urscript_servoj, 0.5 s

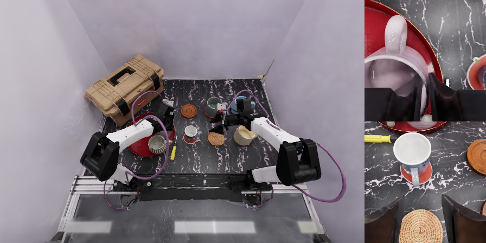R joints 11 81 47 -19 -62 -49, 272 -115 133, 11 92 -37, 99 -12 0, 51. L joints -34 87 53 -19 -12 -23, 309 117 72, 59 -16 -79, -16 -98 8, 7. Camera -126 23 852, 51 2 -86, 0 -100 -3
servoj([0.1907, 1.4146, 0.8206, -0.3299, -1.0859, -0.8576]) # right
rq_move(114) # right
servoj([-0.5990, 1.5253, 0.9285, -0.3388, -0.2036, -0.3944]) # left
rq_move(234) # left

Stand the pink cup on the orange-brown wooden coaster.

servoj([-0.1304, 0.8569, 0.7680, -0.6484, -0.6645, -0.4757]) # right
servoj([-0.5976, 1.4650, 1.2304, -0.6845, -0.2077, -0.3920]) # left
rq_move(255) # left
